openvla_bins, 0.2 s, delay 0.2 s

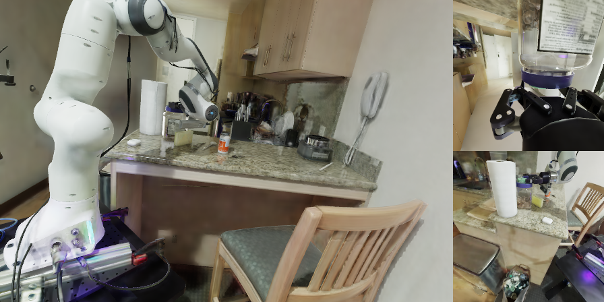R -254 -248 1235, -56 -27 78, -82 5 -57, 84. Camera 336, 15 -95 -28

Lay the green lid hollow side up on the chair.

126 127 130 128 128 128 246
